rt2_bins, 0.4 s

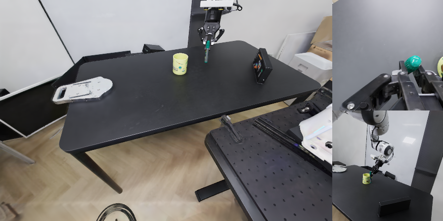R 560 103 157, -44 28 -85, 61 79 -5, 17. Camera -55 535 457, 65 -21 -73, -32 -95 -2

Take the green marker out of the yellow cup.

0 130 125 103 138 133 144 255
